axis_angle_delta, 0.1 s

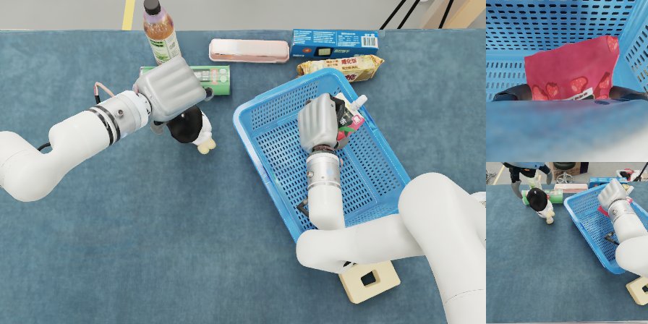R 466 -214 87, 25 -54 -80, 89 45 -2, 82, tips -14 82 133, -26 156 142, -30 80 95, -44 83 74, -59 83 63. L 449 99 188, 0 0 -100, 62 -79 0, 94, tips 0 74 138, 10 159 145, 25 82 91, 38 85 75, 54 87 61. Camera 167 -4 841, 27 -2 -96, 0 -100 2

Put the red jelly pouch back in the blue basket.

right position: 0.1 0.3 -1.6; rotation: -0.82 0.01 0.57 1.8; gripper: 3.6; thumb: 0.0 0.0 0.0; index: 0.0 0.0 0.0; ring: 0.0 0.0 0.0
left position: 0.0 0.0 0.0; rotation: 0.55 -0.82 0.16 0.1; gripper: 10.1; thumb: 0.0 0.1 0.0; index: 0.0 -0.1 0.0
